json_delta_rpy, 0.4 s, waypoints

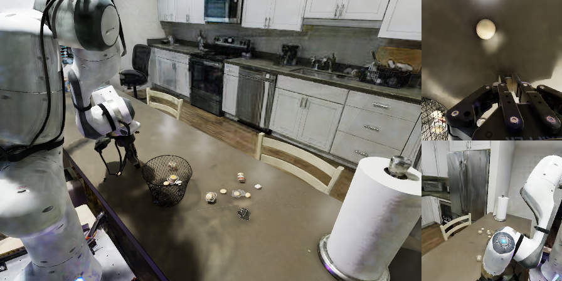R 358 296 19, 21 -13 -97, 45 89 -2, 16. Camera -11 -507 590, 63 62 -47, 72 -70 4

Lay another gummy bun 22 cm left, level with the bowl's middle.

{"arm": {"position": {"x": 0.1, "y": 5.0, "z": -0.4}, "rotation": {"roll": 1.1, "pitch": -0.4, "yaw": 0.7}, "grip": 0.36}}
